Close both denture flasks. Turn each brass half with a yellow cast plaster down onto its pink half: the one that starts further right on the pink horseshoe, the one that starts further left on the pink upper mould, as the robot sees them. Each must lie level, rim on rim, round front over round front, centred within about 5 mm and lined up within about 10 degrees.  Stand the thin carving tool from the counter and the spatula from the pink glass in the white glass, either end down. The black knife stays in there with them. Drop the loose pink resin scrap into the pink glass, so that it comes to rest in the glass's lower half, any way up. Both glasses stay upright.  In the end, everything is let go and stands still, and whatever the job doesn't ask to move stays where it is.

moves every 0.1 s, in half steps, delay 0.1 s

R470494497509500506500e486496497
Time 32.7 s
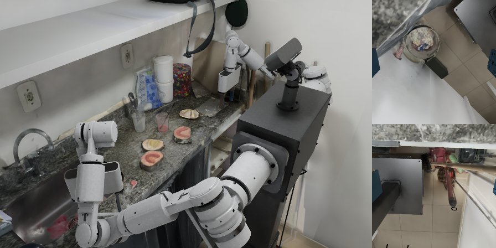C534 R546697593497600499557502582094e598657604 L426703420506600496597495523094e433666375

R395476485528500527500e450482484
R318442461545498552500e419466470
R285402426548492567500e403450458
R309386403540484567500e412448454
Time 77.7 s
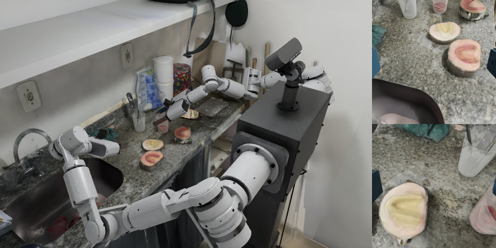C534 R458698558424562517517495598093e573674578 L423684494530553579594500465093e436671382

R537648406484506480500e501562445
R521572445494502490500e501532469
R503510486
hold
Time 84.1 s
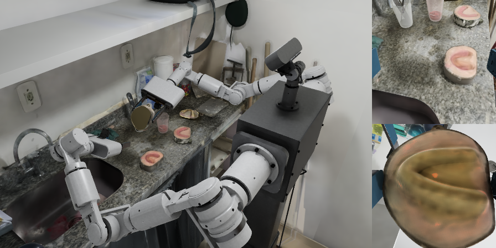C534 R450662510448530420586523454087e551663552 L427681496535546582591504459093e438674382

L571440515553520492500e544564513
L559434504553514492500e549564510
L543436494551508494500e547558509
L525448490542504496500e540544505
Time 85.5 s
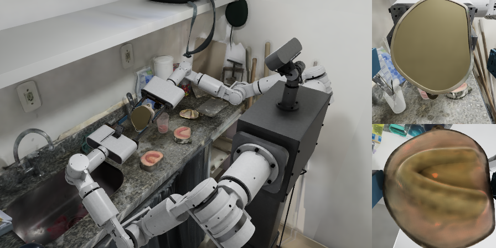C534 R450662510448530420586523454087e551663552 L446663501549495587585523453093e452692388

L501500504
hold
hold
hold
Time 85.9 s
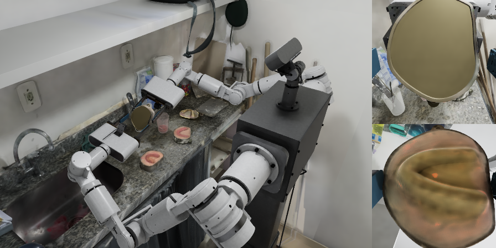C534 R450662510448530420586523454087e551663552 L446664503549495587585523453093e453692390

L507496512e503502507
L519492533e508500520
L520492536e507498522
L510494517e504500511
L501498502
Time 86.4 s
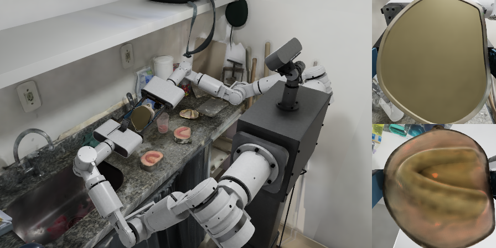C534 R450662510448530420586523454087e551663552 L449662508549496587585523453093e454691393

hold
hold
hold
L501500502500500500460
L501500502500500500460
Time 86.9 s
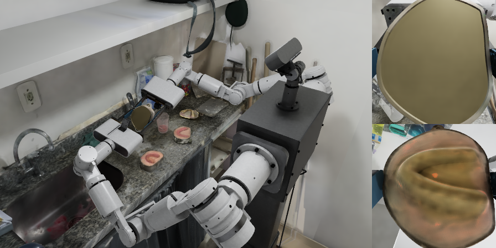C534 R450662510448530420586523454087e551663552 L449662509549496587585523453090e454691393

L500500500500500500460
L500500500500500500460
L500500500500500500460
hold
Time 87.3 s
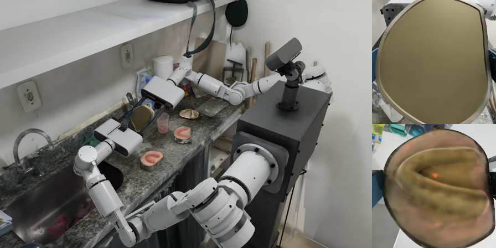C534 R450662510448530420586523454087e551663552 L449662509549496587585523453088e454691394

R500500500500500500514
R502500500500500500508
R502500500500500500505
R500502502
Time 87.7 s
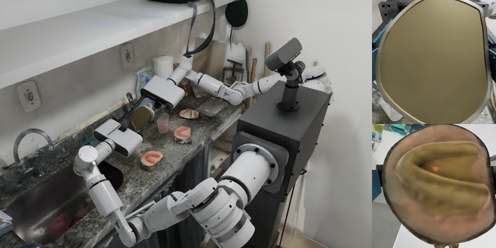C534 R450661510448530420585524454095e551663553 L449663509549496587585523453088e454691394

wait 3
R514490526e506502516
R547474571e518506543
R553474578e521508548
R526492539e511504523
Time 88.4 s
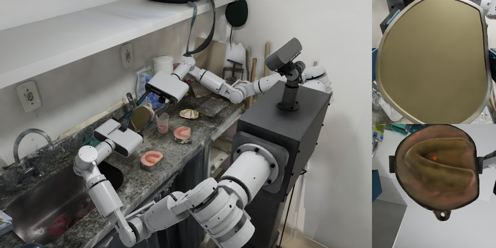C534 R456657518448530420585524454095e553663557 L449663509549496587585523453088e454691394

R506498508
hold
hold
hold
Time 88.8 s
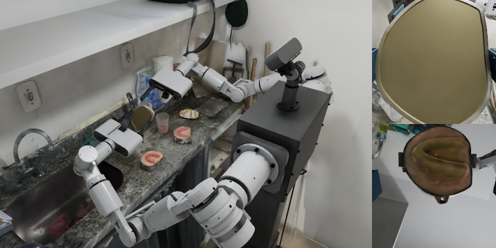C534 R458656522448530420585524453095e554664560 L449663509549496587585523453088e453690394

L502546517479504503490e486482507
L498632533438506512490e460444523
L487646522432504517490e458436523
L485564505469502511490e478464513
L496510499
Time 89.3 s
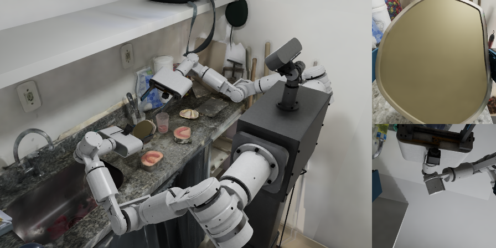C534 R458656522448530420585524453095e554664560 L449684513551529581582511444088e448683397

hold
hold
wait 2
L510512509492502500490e499490512
L535544527470508507490e498464545
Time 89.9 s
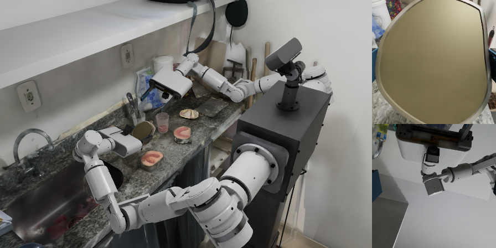C534 R458656522448530420585524453095e554664560 L448686513551532580582510444088e447680399

L553576535444510518490e500432580
L543586529431504531490e506410596
L509572513431496541490e514400596
L482544500444492544490e520408581
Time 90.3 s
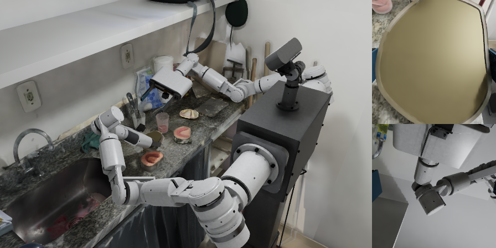C534 R458656522448530420585524453095e554664560 L456702518544570556580497440088e447667414

L474516496467494533490e517438549
L486502499489498514490e508474520
hold
hold
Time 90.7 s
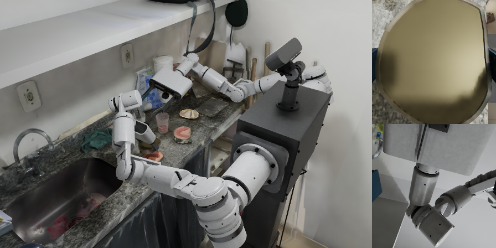C534 R458656522448530420585524453095e554664560 L453706518528587541583500444088e450656423

hold
hold
L500534502e503520497
L500598502501500504490e511560486
L502608499501498506490e512568482
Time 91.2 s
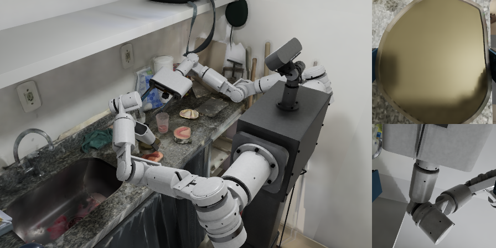C534 R458656522448530420585524453095e554664560 L453710519527587542582501443088e451658423

L503556495e507534489
L500510498
hold
hold
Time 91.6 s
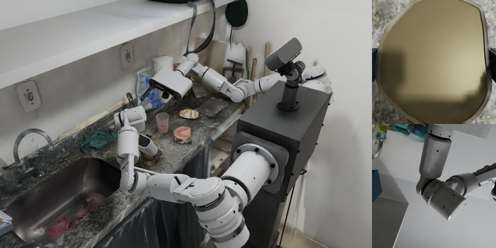C534 R458656522448530420585524453095e554664560 L453722518525587541583503444088e452666421

hold
L500504500e500500500
L502508499501500496490e500504498
L503508497499500494490e500504498
L500504498e500502500
hold
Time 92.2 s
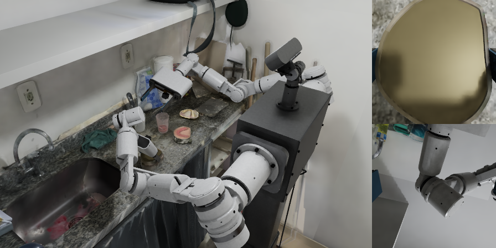C534 R458656522448530420585524453095e554664560 L454722518528586542583501444088e452666421

hold
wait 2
Le500502500
L502500500499500506490e501500502
L502500500498500508490e501500502
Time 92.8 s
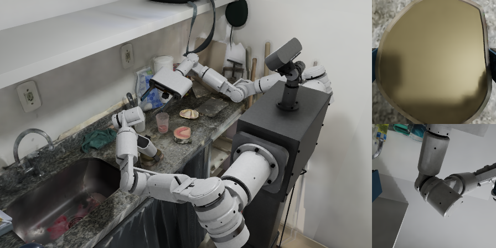C534 R458656522448530420585524453095e554664560 L453723518527587542583501444088e452666421

Le501498502
hold
hold
hold
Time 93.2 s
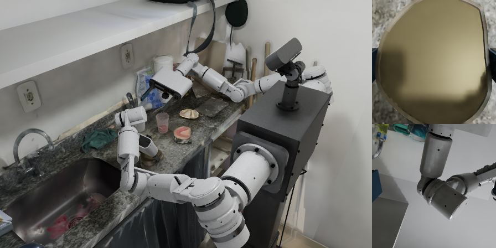C534 R458656522448530420585524453095e554664560 L453722518525588541583503444088e452666421

hold
L500500500500500500514
L500498500500500500507
L500498500500500500505
hold
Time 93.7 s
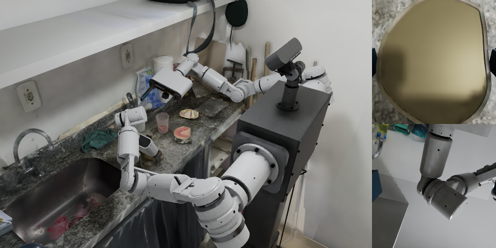C534 R458656522448530420585524453095e554664560 L453722518525588541583503444095e452665421

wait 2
L499470498e495482503
L497414493e486456507
L498406491e486450507
L499452498e495472505
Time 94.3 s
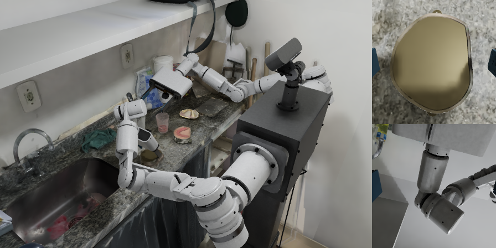C534 R458656522448530420585524453095e554664560 L454711517525588541583503444095e451662422

L498490500
hold
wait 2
R499506504e504506501
R504520509504504507500e514532501
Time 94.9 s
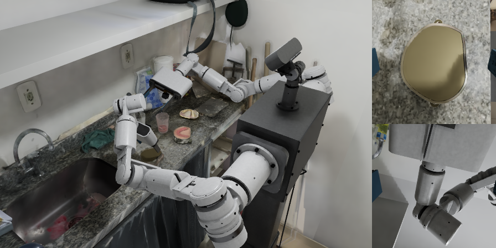C534 R458656522448530420585524453095e555665560 L453707517524588542583504444095e450659422

R511536513508508518500e531568499
R520546509509508523500e544584498
R529546501509506521500e548580497
R530538493508502516500e542566496
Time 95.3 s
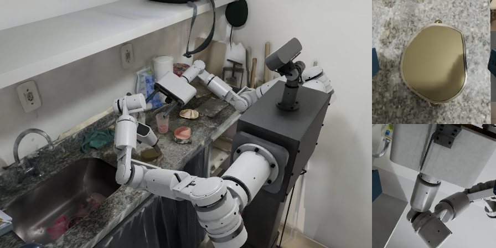C534 R462663523441527424579538452095e560677559 L453707517524588542583504444095e450659422

R522524493505502512500e530542495
R509508498e513516497
R500502500
hold
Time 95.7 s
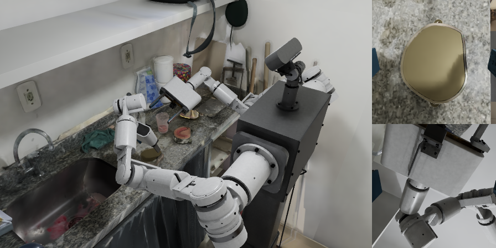C534 R465668522438525426576545452095e566686559 L453707517524588542583504444095e450659422

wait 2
R501506504508500502500e502496509
R501524523527500506500e510492529
R500546551551500512500e521486552
R505566581572498517500e533478576
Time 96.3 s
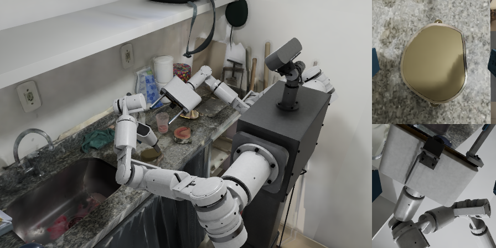C534 R466672525437534430574554459095e568684563 L453707517524588542583504444095e450659422

R514578612588496521500e550470592
R525584646600492520500e564460604
R540580670607486515500e574446606
R558574690611480508500e588436605
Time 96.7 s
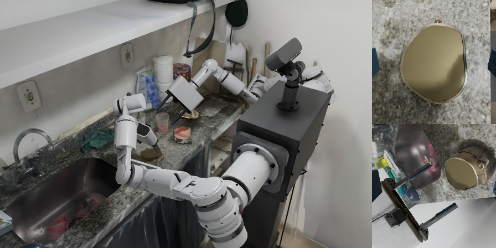C534 R470689551433563461564576512095e580677582 L453707517524588542583504444095e450659422

R577564697607476501500e597430595
R588548692598476494500e602430580
R599536680589476488500e602432565
R601528654575476485500e596440547
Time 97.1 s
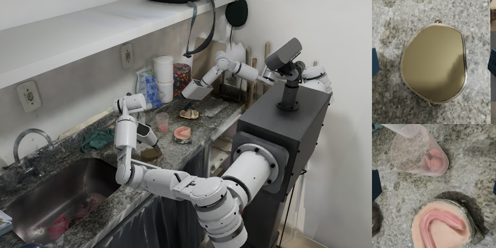C534 R487703591437577505555540573095e600663601 L453707517524588542583504444095e450659422

R593518627557482485500e584450534
R573510589540486487500e563462521
R545506552523492491500e537478511
R516502518509498496500e512490503
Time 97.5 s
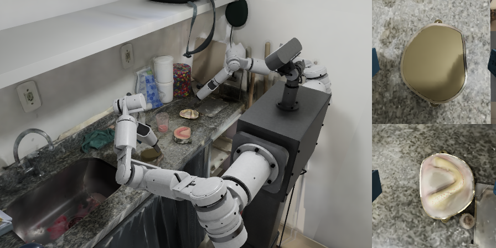C534 R504706615442577527546503589095e616654608 L453707517524588542583504444095e450659422

R503500503
hold
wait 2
R491540504e497518495
R482616508500496500500e495554486
